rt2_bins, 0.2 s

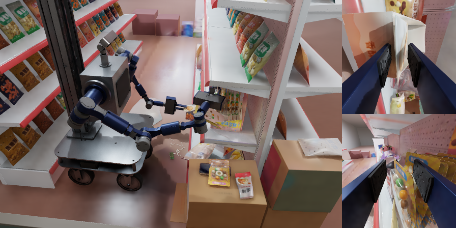R 686 37 573, 27 96 -5, 96 -27 -1, 39. L 466 582 82, 99 2 -11, 11 1 99, 23. Head 0 48. Camera 619 -1270 1288, -12 82 -56, 99 15 0

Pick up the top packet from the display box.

0 124 130 131 130 128 129 166 128 128 128 128 128 128 211 128 128
